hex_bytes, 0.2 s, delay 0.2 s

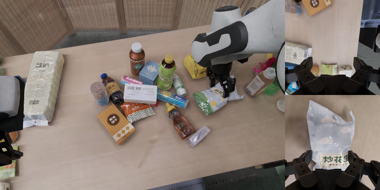R 311 724 388, 17 91 -37, 38 -41 -83, 74. L -286 446 124, -2 100 0, 22 1 -97, 85. Camera 770, 0 89 45, 100 0 0

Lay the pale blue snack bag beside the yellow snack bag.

7FF7FB80A800800800206800800800800800800000
